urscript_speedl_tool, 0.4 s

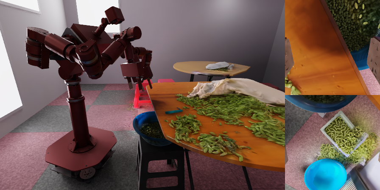R -41 259 844, 17 98 -4, 70 -15 -70, 74. L 31 321 1021, 37 92 -16, -84 40 37, 58. Camera 428, 0 34 94, 100 0 0

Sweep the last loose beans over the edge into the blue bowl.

speedl(in_tool([0.000, 0.000, 0.000, 0.00, 0.00, 0.00]), a=5) # right
rq_move(0) # right
speedl(in_tool([0.083, -0.028, -0.158, 0.00, 0.02, 0.02]), a=5) # left
rq_move(0) # left
